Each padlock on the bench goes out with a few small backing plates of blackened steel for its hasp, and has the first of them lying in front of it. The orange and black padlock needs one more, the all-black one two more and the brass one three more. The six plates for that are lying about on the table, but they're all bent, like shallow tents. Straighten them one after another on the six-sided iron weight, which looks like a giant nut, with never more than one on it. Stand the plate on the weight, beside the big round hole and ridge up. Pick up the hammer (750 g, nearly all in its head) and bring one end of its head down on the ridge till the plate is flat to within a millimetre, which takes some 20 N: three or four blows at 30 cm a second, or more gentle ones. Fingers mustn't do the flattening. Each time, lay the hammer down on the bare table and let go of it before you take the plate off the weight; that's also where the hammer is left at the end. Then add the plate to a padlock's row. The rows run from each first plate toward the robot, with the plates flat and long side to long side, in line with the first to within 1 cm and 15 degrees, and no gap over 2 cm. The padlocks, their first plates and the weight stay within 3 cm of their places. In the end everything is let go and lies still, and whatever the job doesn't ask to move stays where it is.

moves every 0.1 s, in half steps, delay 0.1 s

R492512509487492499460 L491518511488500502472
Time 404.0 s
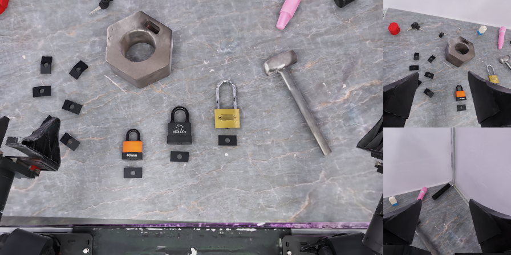C582 R587639276535479592594506466088 L433650278512524596597478494088

R485522520474486500460 L483534525479500504472
R469540537461478499472 L473554538467500505480
R459542545459472500500 L474560545464504508500
R446544551460468502500 L478552545466508507500
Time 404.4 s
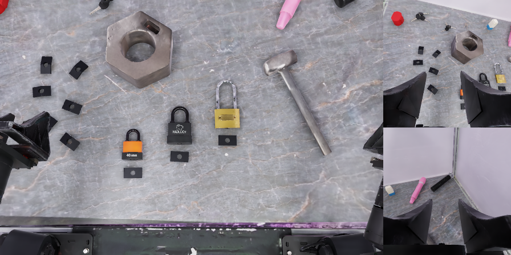C582 R586645280531493595595499469048 L429657281507537593598479501060

R446546551462468503500 L480540546471510507500
R446540549463470504500 L478534547473510506500
R446534549467472505500 L475534548475508507500
R448530550469472506500 L474536550475508509500
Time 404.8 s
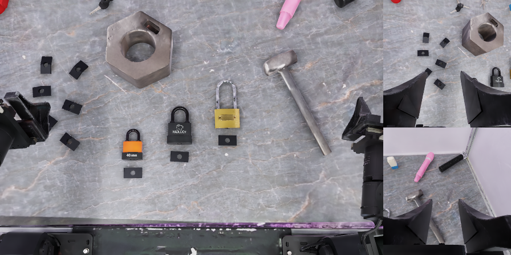C582 R579658288518519597598492484048 L425669288506556583598482505060

R447528551469472506500 L472536551475508509500
R447526551470472504500 L471536553475508509500
R447526553470472504500 L466534553475506509500
R449528552470472504500 L467538551473506508500
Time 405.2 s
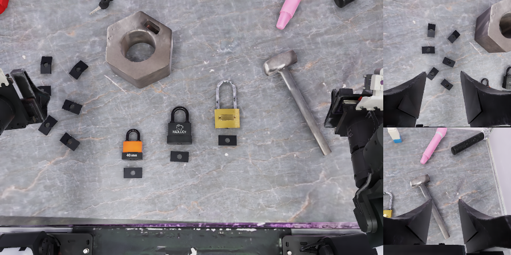C582 R573670296507542590599490497048 L420680295504571570599487508060

R451526553470472504500 L465542550471504507500
R451530553469470502500 L464546548471504507500
R450534550469468502500 L464550543470504509500
R451538549467468501500 L466554540470502509500
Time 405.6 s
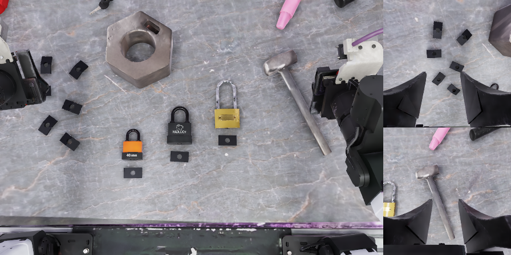C582 R566681303496561579599493510048 L416689303503583556599490509060

R453540547467468501500 L465556535467502510500
R454544546466468503500 L472564520467502512500
R457542540468470504500 L477564508467500512500
R467524527477476503500 L484544497475500509500
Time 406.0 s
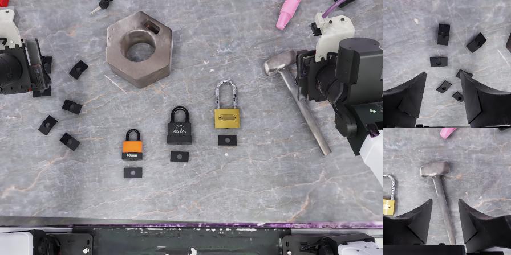C582 R561692310488577563597497523048 L413701308501591541599495510060

R472518520481478503500 L488526497486502507500
R475512518484478502500 L493510501496502505500
R473514521484480502500 L493506506
R477514518486480503500 L495510507
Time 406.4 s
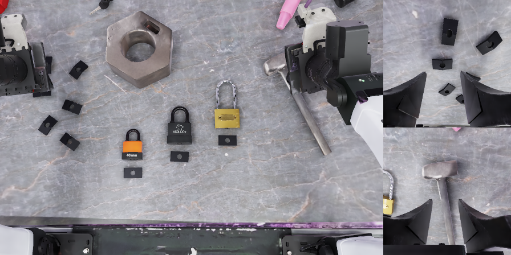C582 R559698312483584552595500530048 L411707307499594533599497511060

R480502511492484503500 L496510505
R483496508492486503500 L497508503
R484490511494486504500 L496506500
R486494513492486503500 L496506498
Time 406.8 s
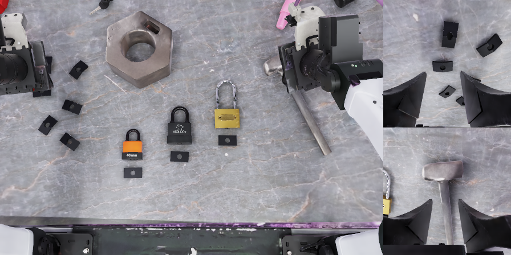C582 R557704313481588543594503535048 L411707308498594534599498511060

R486498512490486502500 L496506498
R488500508489486504500 L497506497
R488498508489486504500 L497506497
R489492506494488504500 L497504497
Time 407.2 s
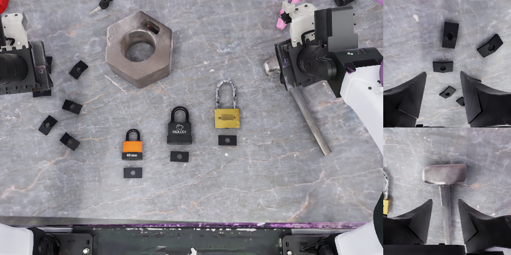C582 R556706314479591536592505539048 L411707308498594534599498510060

R489486506497490503500
R489482506500492504500
R490480509502494505500
R492480509502494505500
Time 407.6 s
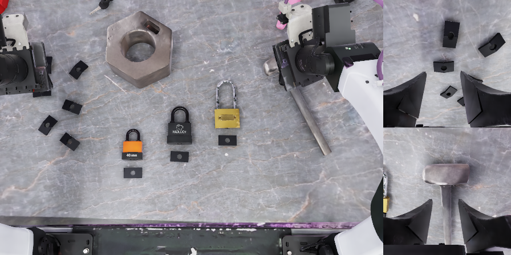C582 R556708313479592532591507541048 L411708307498594533600499509060

R492480509503494503500
R492482509503494503500
R493490506
R497496501
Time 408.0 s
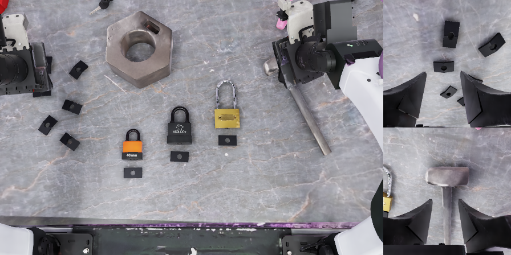C582 R555705315477591533590508543048 L411708307498594533600499509060

hold
hold
hold
hold
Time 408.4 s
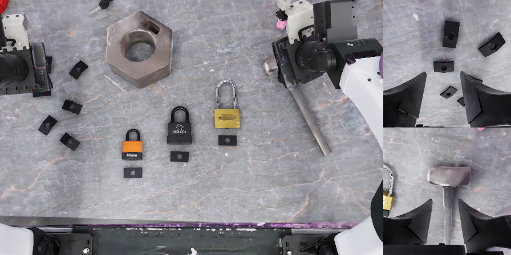C582 R555705314476591532590508544048 L411708307498594533600499509060

L500510500
L501518498
L501524498
L502522501
L499514506
L501512507502498501500
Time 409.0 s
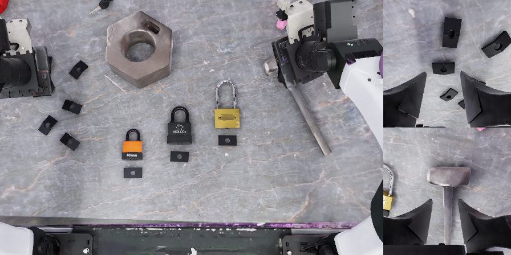C582 R555705314476591532590508544048 L411711306498595532600499509060

L499512506
L500516504
L499514502
L499508502
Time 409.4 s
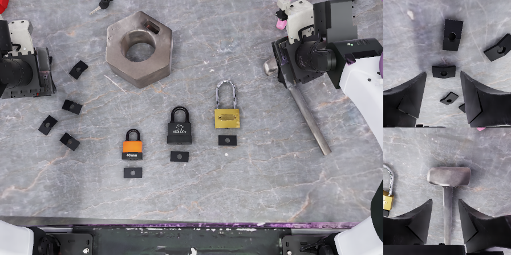C582 R555705314476591532590508544048 L411714307498595532600499510060

hold
L500498504
L500498504
L498498504
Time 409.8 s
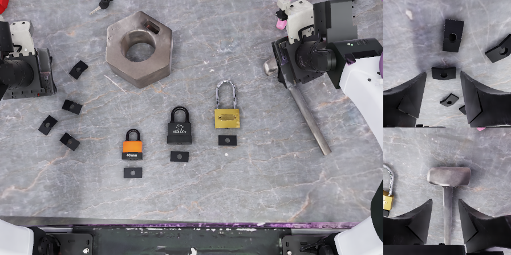C582 R555705314476591532590508544048 L411714307498595532600499510060

hold
L499498502503496499473
L501498503503498499473
L502498501501498498480
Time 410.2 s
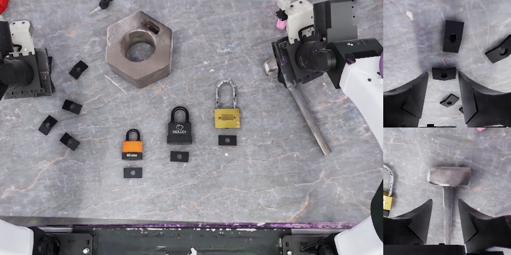C582 R555705314476591532590508544048 L411714307497594533600499510048

L500498500500498500491
L500498500500498500491
L502498501500498500491
L506476501
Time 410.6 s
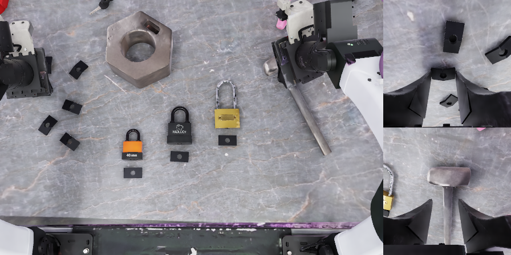C582 R555705314476591532590508544048 L411714307497594533599499511042

L511454500
L527432503500502500490
L540410508503504499490
L553398518506506501490
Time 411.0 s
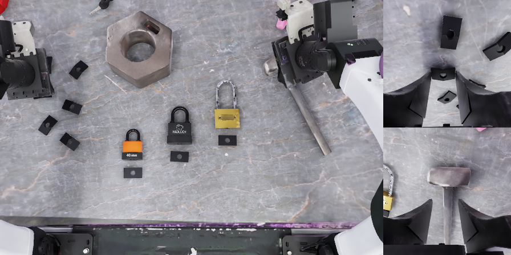C582 R555705315476591533590508544048 L412714306497595530599499511042

L560400517506506501490
L565412511
L568420503500504500490
L568424503500504500490
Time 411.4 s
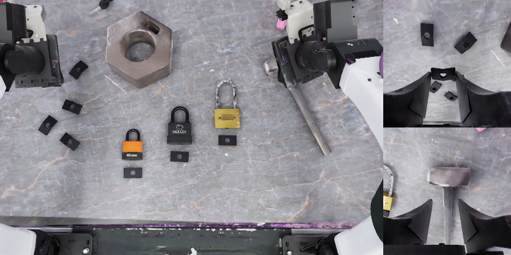C582 R555705315476591533590508544048 L423701310499594533600499506042

L568424503
L569428506502502501490
L572434505499502502490
L574440506499502502490
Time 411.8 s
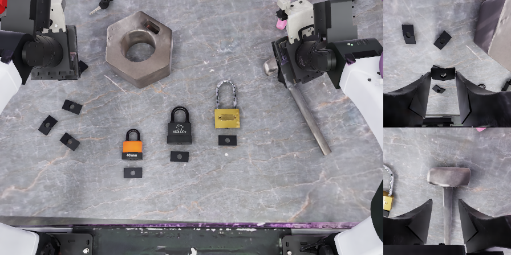C582 R555705315476591533590508544048 L433694311500594533600498503042

L574450506497502503490
L573464503495502502490
L573472503494502504490
R503508497500502500494 L575476504496502505490
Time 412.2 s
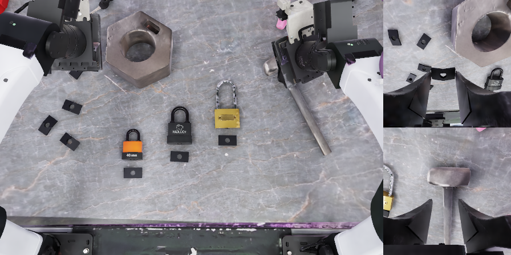C582 R555705315476591533590508544048 L448685313502594535600498499042

R504516495500502500494 L577480507497502503490
R505530493500500500495 L576494506497502503490
R507542490 L567506507
R507546483 L546510505498500504490
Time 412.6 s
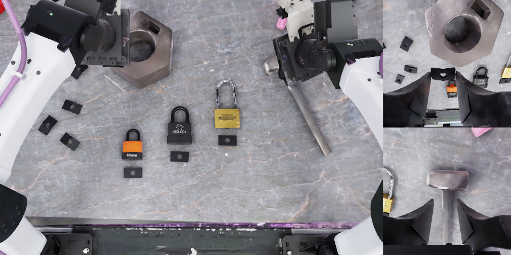C582 R555705316475590535590507544042 L461684315503594534600498496042

R506546481494500499500 L530518502
R506538485 L516518503501500503490
R506534487 L512520507
R506534485 L512526507
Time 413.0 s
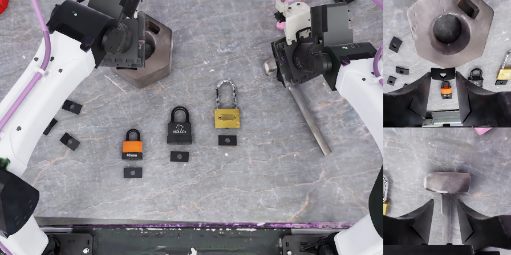C582 R555709316475590535590507544042 L466687315503594533600499496042

R506532481 L511530505
R506530481494500499500 L507526503501502503490
R506526481494500499500 L506522502
R506526481494500499500 L503520503
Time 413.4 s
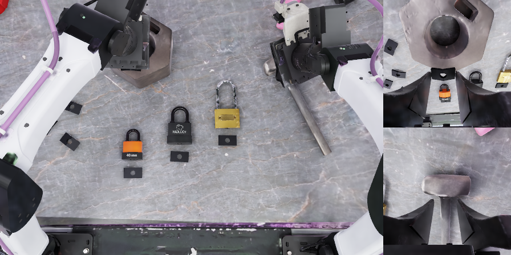C582 R555711317475590535590507544042 L468691315503595533600499495042

R506526481494500499500 L503520503
R507526479494500499500 L505518504
R505524478494500499500 L503514503
R506522476494500499500 L503508503
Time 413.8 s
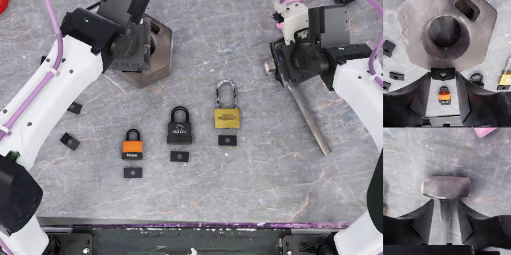C582 R554712317475590535590507544042 L468693315503594533600499495042

R506520476494500499500 L501506503
R506520476492500499500 L501504503
R506520476492500499500 L499506502
R506516481494500499500 L500506500
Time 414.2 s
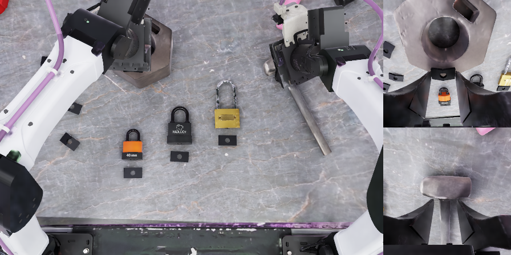C582 R555713317475590535590507544042 L468693315503594533600498495042

R504512486 L500504500
R503506493
hold
hold
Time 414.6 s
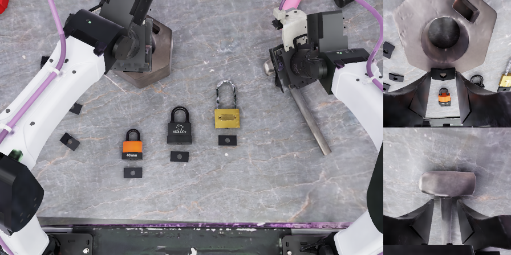C582 R555715314476591533590508544042 L468694315502594534600499495042

hold
hold
hold
hold
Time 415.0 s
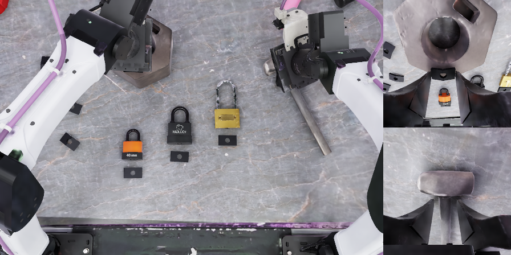C582 R555715314476591533590508543042 L468694315502594534600500495042

hold
R498500499500500500490 L500504500
R498500499500500500490 L500510500
R498500499500500500461 L500510500497500501518
R498500499500500500467 L500508500498500499518
R498500499500500500479 L501502503500500500516
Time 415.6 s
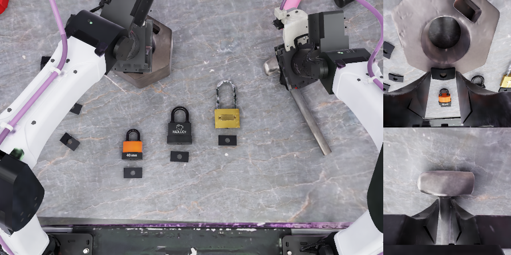C582 R555715314476591533590508543021 L468695315502594533600500495051

R500500500500500500479 L501496503
R500500500500500500479 L501496503
L501496503
L501496503
R498470499 L501474503
R498440499 L501450503
R497412501509494493490 L501426503
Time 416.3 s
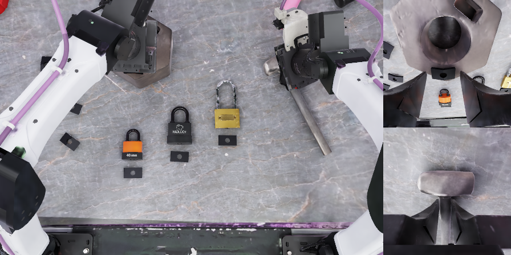C582 R555715314476591533590508543021 L468695315502595533600500495059

R496384505522486485490 L499410502
R493358517537480481490 L471426496
R489362530540482487490 L468456488
R485344546553480488490 L445474485492502503500
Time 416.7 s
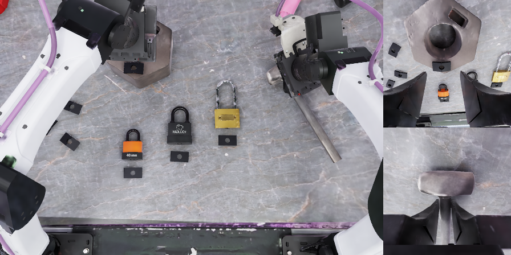C582 R557711309481595526588504548021 L469685318503593535600499495059

R485338550556480485490 L427472493
R490360548550484489490 L439472495
R485352546553482488490 L434468496
R481342549558480486490 L436468492501506498500
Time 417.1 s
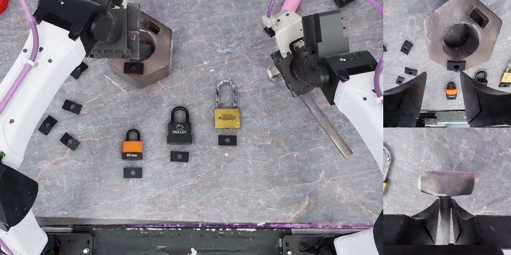C582 R555701309484593534582493556021 L460684318500594533600501497059

R485356550553484488490 L450470489501506498500
R481340550559482489490 L440472494502504496500
R486358553553488494490 L462472492502506496500
R474346554558486492490 L450474494500506496500
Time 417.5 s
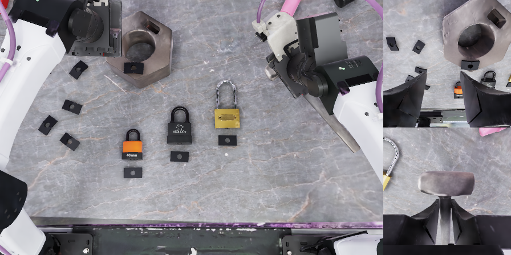C582 R553695309487591539576484563021 L453683319499595533600502497059

R476358555554490495490 L465474496502506494500
R478366556553494499490 L475474492502506494500
R468348558559490499490 L464474493502506494500
R477352560556494500490 L475474493502506494500
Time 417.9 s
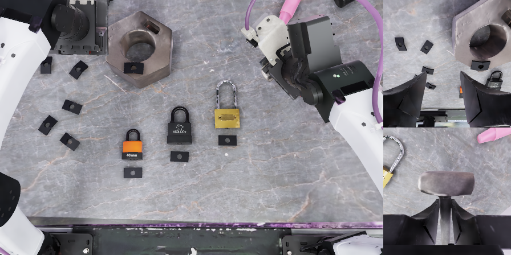C582 R551691308489590543570476568021 L446683319499595532600502497059

R481356559556496502490 L476474494504504495500
R483364560551498507490 L488476493504504495500
R489370561549502508490 L498476490504506495500
R465360561558496501490 L476474496504506495500
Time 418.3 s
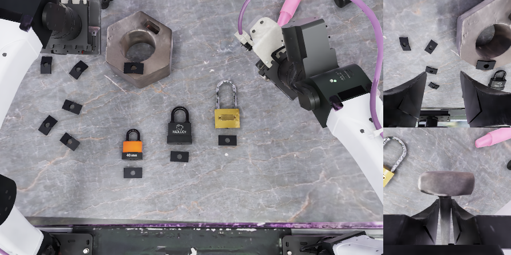C582 R550688308489589545566472570021 L443683319499595531600502497059

R463360560558496501490 L476474496504504495500
R464364559557496505490 L477476497504502495500
R446364560559490504490 L463482499
R431368560564488499490 L457486499
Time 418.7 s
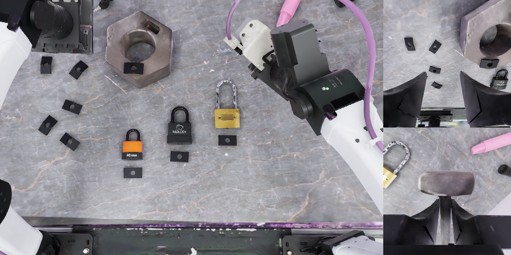C582 R546685308490586550562466571021 L440681320500595532600501496059

R443374561561492500490 L460488498
R422374556565486500490 L457486499
R417378556568486499490 L477486497502506496500
R413378556572486494490 L488484497502506496500
